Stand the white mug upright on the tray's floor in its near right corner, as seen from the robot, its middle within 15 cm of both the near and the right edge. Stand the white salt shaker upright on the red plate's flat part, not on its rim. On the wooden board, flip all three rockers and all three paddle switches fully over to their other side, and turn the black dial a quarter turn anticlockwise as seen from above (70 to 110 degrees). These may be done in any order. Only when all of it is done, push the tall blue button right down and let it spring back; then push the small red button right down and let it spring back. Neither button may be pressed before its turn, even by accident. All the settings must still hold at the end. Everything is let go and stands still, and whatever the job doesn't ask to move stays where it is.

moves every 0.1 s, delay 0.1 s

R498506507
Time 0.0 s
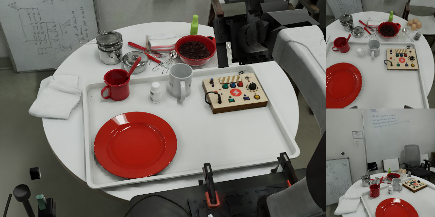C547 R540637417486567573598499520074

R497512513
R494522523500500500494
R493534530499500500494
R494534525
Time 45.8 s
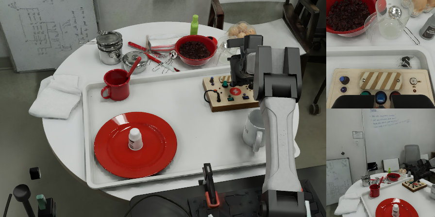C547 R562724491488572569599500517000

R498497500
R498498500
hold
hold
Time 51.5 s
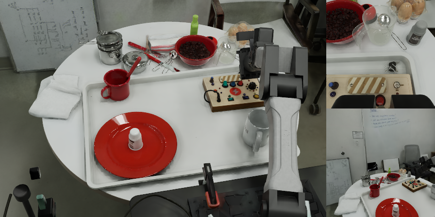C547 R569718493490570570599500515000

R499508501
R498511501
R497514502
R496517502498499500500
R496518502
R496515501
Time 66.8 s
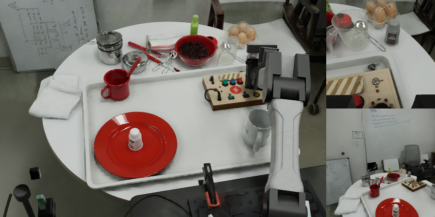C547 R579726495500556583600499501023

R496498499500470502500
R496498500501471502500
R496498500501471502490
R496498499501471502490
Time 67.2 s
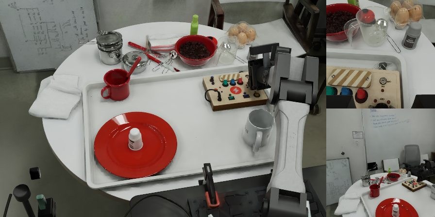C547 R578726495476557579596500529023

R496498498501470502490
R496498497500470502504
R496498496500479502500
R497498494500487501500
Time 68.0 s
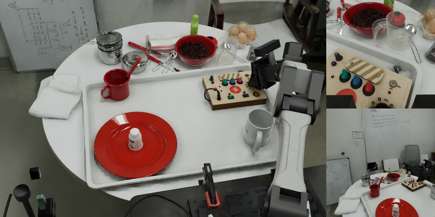C547 R578726495450555567580501559023

R498498498
R498498499
R499498500500500502490
R499498500
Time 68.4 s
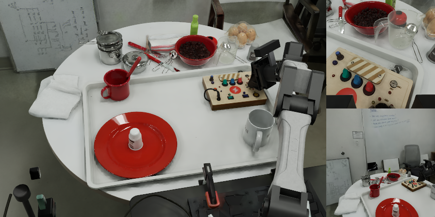C547 R578726495449556566580501560023

R499498501500500501504
R499498501
R499498501
R499498502
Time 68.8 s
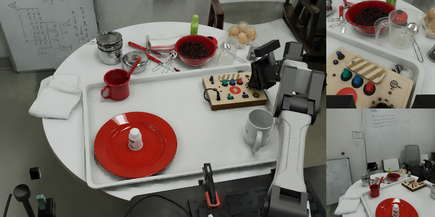C547 R577726494449556565580502561023

R499498502501500501490
R499498502501500501520
R499498502501500501520
R499498502501500501515
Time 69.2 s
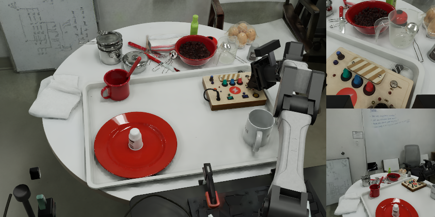C547 R577726494449556565580503560035

hold
R502502501
R502502501
R502502501
R503492504503500497500
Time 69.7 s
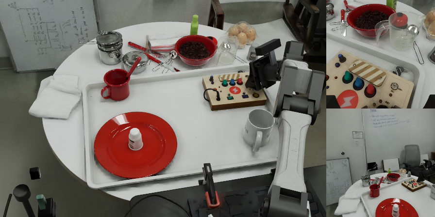C547 R577725495448555565580504561042

R504481507504500497500
R505465512507500496500
R506448516509500496500
R505449514507502496500
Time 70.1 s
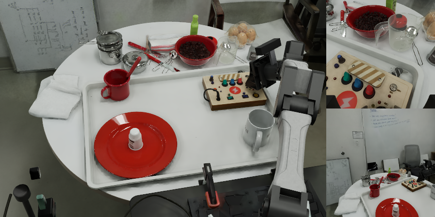C547 R577724495448554566580503561042

R503452512505504496500
R503461505501509496493
R503475498496514496493
R503486493491518497493
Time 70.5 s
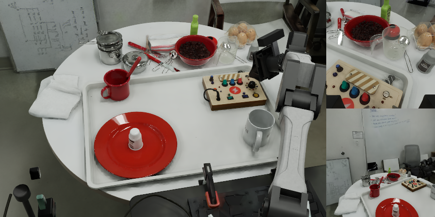C547 R579716497452554570582499557035

R501488493490520496500
R501486493489522496491
R502483492490523496500
R504480492490524496491
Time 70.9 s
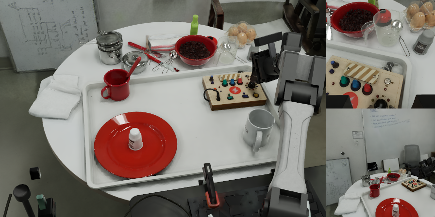C547 R579719492466564569591504542023

R506480490489525496500
R506482489489525496491
R505486485487525497500
R503489481485524497492
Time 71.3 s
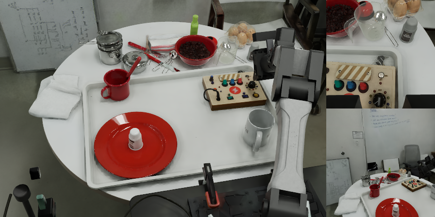C547 R580717491483572568598503521013

R502491479484524498500
R502490481485523498500
R502489485487522497500
R502495487489518497493
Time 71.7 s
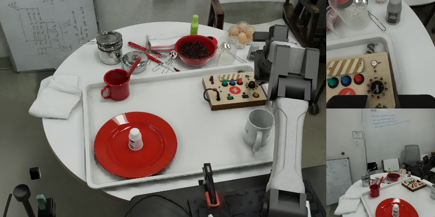C547 R581717486498581559600503499007

R500507485489515498493
R499519483489510499500
R498527482490506500500
R497527483490503500500
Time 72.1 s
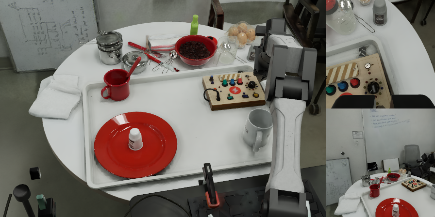C547 R582716486506583555599501486000

R496519487493502500500
R496514491494501499500
R497510493496501499500
R497511494496500499500
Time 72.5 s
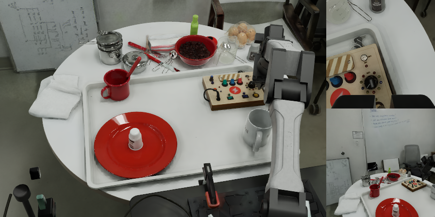C547 R582721483507586551599501485000

R496513494496500500500
R496512494496500500500
R496509494496500499500
R496505494497500499500
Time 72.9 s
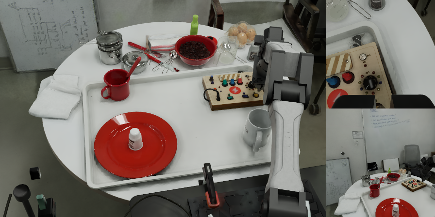C547 R582723483507586550599501484000

R496503495
R497502496
R497503496
R497503496
R497502496
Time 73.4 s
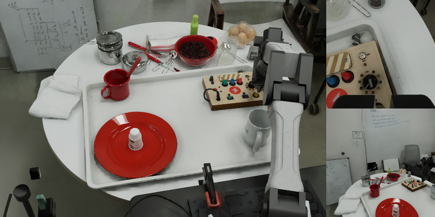C547 R582724483507587550599500484000

R498502496
R499502496
R500502497
R501501498
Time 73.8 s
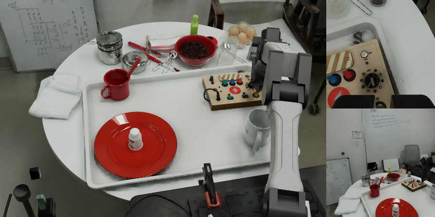C547 R581724482508587549599500485000

R500501498
R501501498
hold
hold
R501498502
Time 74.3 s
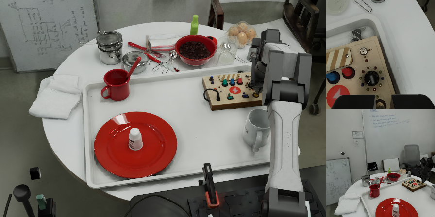C547 R581725481508588547599500485000

R501497502
R501497502
R501498502
R500505499499500501500
R499513495497500501500
R498516494497500501500
R498519494496500501500
R500518493496500501500
R501519491496501501500
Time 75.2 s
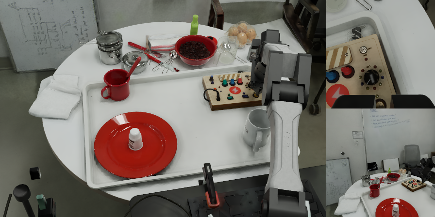C547 R581725481507588547599500485000

R501519488496501501500
R500519485495501501500
R501519482494501501500
R501518480493501502500
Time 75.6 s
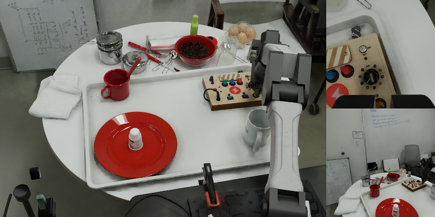C547 R581726480508588546599500484000

R501516480493501502500
R501516480493501502500
R500507488495500501500
R499498496498500501500
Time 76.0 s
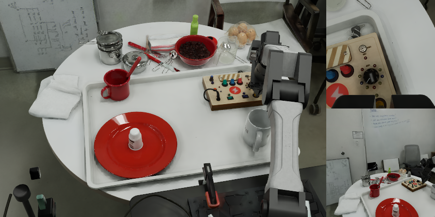C547 R580726480508588547599500484000

R499486502500500500500
R499473507503499500500
R499466508504499500500
R500458512506500499500
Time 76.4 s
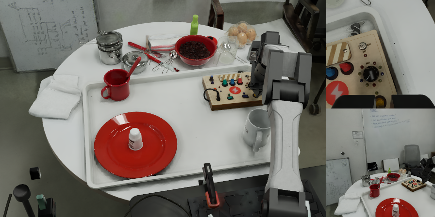C547 R580726479507589545599500484000

R494461513506498499500
R487467513506497499500
R479477510504496500500
R473485507502495500500
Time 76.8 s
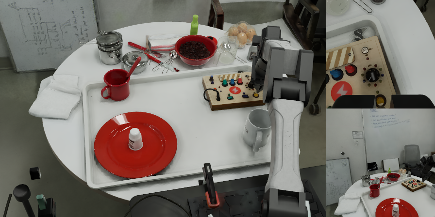C547 R580721480508588547599500485000

R473489505502495500500
R480493504501496500500
R488496503
R495495505502499500500
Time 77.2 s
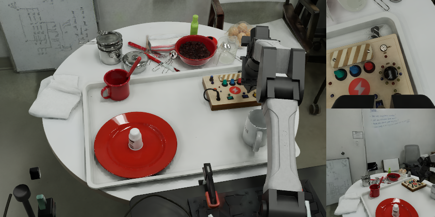C547 R572722480505588546599500490000

R497497505
R498500504501499500500
R498502504
R498505504
R498507504
R498507504
R498507504
R498506504
R498505504
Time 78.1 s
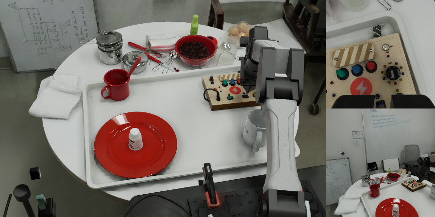C547 R571723480505589546600500490000

R498505504
R498504504
R498503503
R499499503
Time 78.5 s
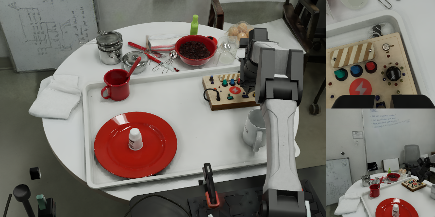C547 R571724480505589546600500490000

R499496504
R500496504
R500497503
hold
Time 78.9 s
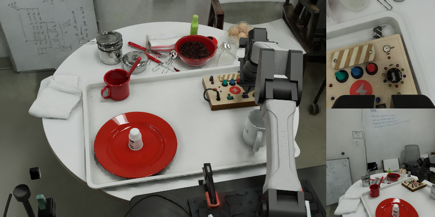C547 R571724481505588547600500490000

hold
hold
R500501498
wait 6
R498508494497500500500
R497516490495500501500
R496519488494500501500
R497521487494500501500
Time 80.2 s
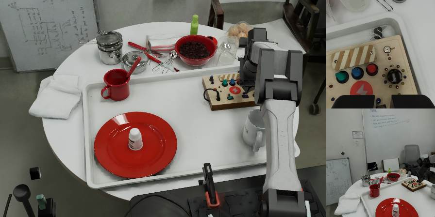C547 R571725481505588547600500491000

R496517489495500501500
R495518488494500501500
R492518488494499501500
R488517487494498501500
R486517487494498501500
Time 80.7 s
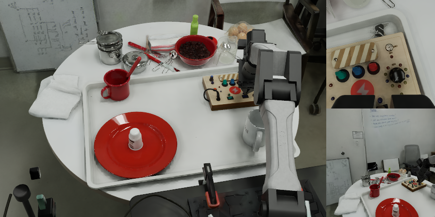C547 R570726481505588547600499491000

R482517486494497501500
R482517486494497502500
R483517486494497502500
R490508490496499503500
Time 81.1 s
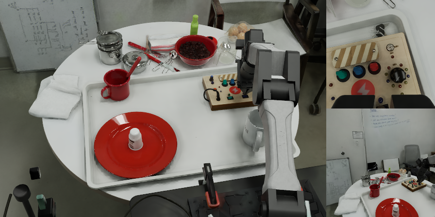C547 R570726481507588546600497492000

R497499495498500503500
R503486499501502503500
R509473502503503502500
R509466503504503502500
